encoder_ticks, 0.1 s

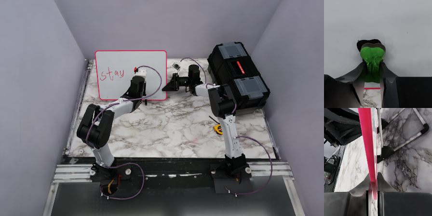R joints 18 142 95 37 -71 34, 464 22 85, 1 100 -6, 71 -5 -70, 5. L joints -24 100 57 16 -19 -5, 458 165 107, 90 -3 -44, -8 -99 -9, 22. Camera -163 42 954, 49 0 -87, -1 -100 0
2257,3665,3125,2466,1241,2430,5,1779,3188,2692,2233,1827,1993,22

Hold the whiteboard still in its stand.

2257,3665,3125,2466,1241,2430,0,1735,3181,2699,2185,1784,1943,0
